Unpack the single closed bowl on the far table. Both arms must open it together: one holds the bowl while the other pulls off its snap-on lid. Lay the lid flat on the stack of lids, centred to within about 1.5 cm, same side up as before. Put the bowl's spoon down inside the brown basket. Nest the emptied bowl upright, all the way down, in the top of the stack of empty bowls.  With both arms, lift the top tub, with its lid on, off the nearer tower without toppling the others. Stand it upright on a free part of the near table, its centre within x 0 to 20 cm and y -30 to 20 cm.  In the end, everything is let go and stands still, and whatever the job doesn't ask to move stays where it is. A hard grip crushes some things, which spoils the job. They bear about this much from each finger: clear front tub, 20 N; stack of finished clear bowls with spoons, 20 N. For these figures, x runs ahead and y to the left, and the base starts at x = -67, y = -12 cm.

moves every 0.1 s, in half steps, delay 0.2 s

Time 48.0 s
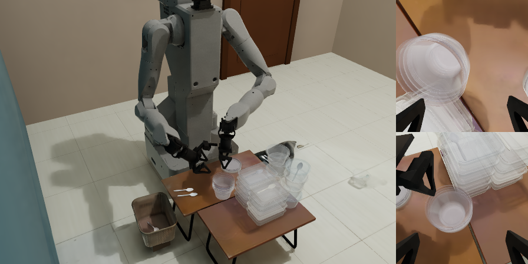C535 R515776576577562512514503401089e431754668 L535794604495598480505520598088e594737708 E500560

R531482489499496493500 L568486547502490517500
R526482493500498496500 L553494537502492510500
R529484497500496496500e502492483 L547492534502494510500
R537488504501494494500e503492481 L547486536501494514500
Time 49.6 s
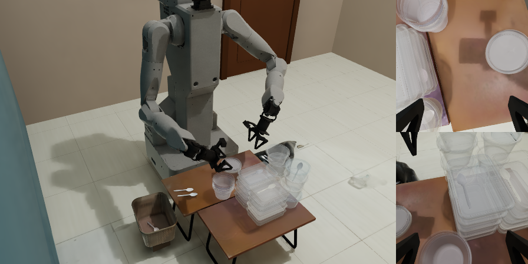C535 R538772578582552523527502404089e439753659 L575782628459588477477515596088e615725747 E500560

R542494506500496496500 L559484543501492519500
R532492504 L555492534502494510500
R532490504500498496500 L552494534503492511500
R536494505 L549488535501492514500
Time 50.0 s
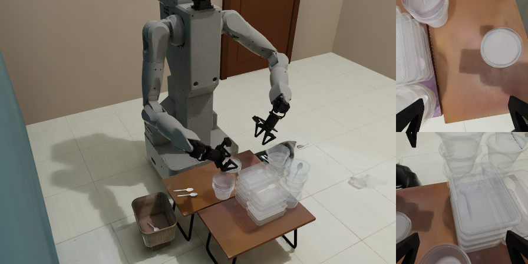C535 R544772580583550525529501404089e443753658 L585779634452584475471512595088e618721755 E500560

R542496506500498496500e519494490 L557484542501492519500
R533492506e512494490 L553492533502494508500
R529492504500496496500 L553492528503492511500
R534494504 L553486528500492518500
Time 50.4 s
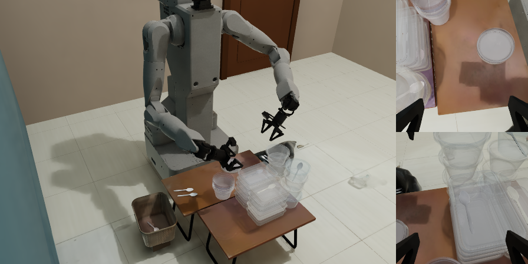C535 R551773583583549527531501405089e446753658 L595777639445578472464509593088e621716761 E500560

R542494507502498496500 L563482531499490522500
R533490506 L549496526504494509500
R536492508500496496500 L547494498500490513500
R545496508500496496500 L549488476494486524500
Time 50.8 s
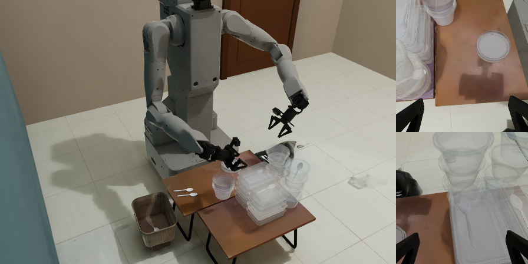C535 R556773584583547529532502405089e449752657 L605774644438571468458504591088e622714765 E500560

R540496506 L544490473493486521500
R541490508501498494500 L532496458494488515500
R539494507500498496500 L518496437492488516500e474544450
R544496507502496496500 L517494418488486518500e469552436
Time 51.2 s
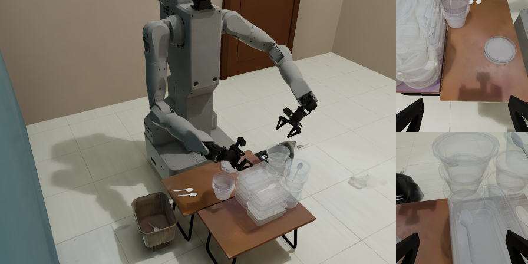C535 R562774586584545531534501406089e454752657 L614773640432562460450501587088e620716762 E500560

R531492505 L502494445492492514500
R531490505 L503496447494494511500
R534494509 L511496438492492511500
R538496509 L517496425491488513500
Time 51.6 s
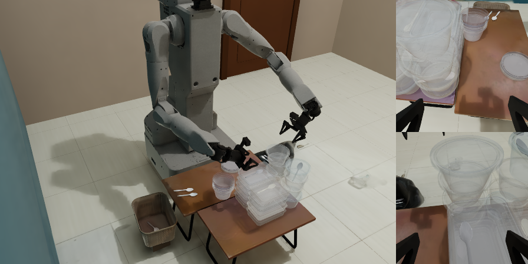C535 R568774587584543533536501407089e458751656 L616773628429553453445500583088e616723752 E500560

R531494510 L501492439492492511500
R527492505 L489494453494496506500
R523494503 L481498463
R521496502 L483502468498498504500
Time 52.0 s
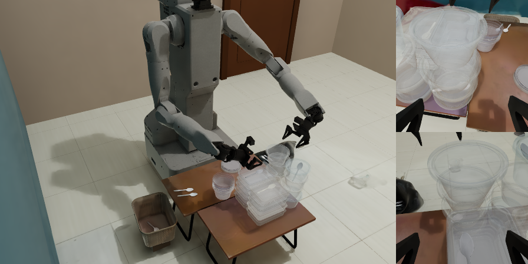C535 R573775589584543533536501407089e461751657 L617773617429545446440500580088e613727744 E500560

R520494506 L484500471
R518494505e502494492 L484502475499498502500
R515494501e498494490 L487500482
R512492499 L491498484
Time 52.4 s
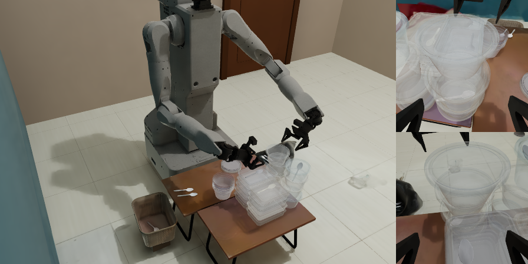C535 R577776590584543533536501407089e462751657 L615774612429543444438500579088e612729740 E500560

R507492495 L492498485500500500500
R507494495 L492498482497498501500
R508494498 L488500484
R506492497 L491500491
